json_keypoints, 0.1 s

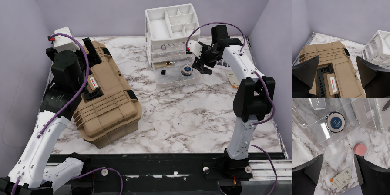R 477 -244 123, 39 35 -85, 91 -28 30, 71. L 343 264 384, 98 16 -8, 17 -97 18, 87. Camera -165 41 952, 49 -1 -87, -2 -100 0
{"right": {"points": [430.8, -286.0, 225.2, 435.6, -231.8, 108.9, 519.0, -257.0, 136.4]}, "left": {"points": [225.3, 245.3, 394.3, 352.4, 212.2, 394.2, 334.4, 315.8, 374.4]}}

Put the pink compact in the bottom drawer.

{"right": {"points": [427.5, -321.4, 224.7, 447.6, -246.6, 121.1, 527.1, -294.7, 146.7]}, "left": {"points": [225.3, 245.4, 394.3, 352.4, 212.4, 394.3, 334.3, 315.9, 374.5]}}
